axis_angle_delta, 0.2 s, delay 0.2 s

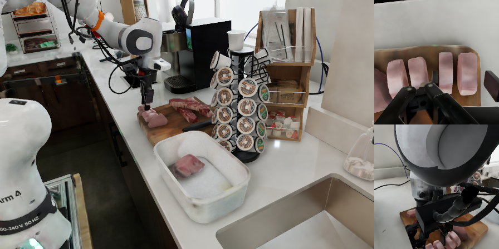R 420 405 67, -23 2 -97, 10 100 0, 62. Camera 199 -550 512, 34 80 -50, 90 -43 -8

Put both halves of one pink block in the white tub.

position: -0.1 -0.2 -0.3; rotation: -0.22 -0.92 0.31 1.6; gripper: 6.3
